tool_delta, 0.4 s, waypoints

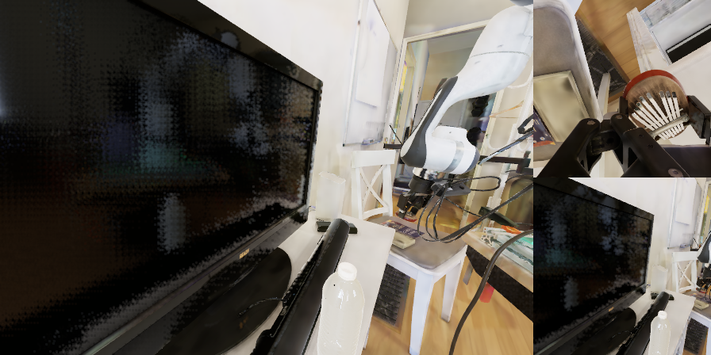R 561 317 719, -8 98 20, -95 -1 -31, 57. Camera 403, 1 24 97, 100 -3 0

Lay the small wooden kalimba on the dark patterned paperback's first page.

R448382630509498531461
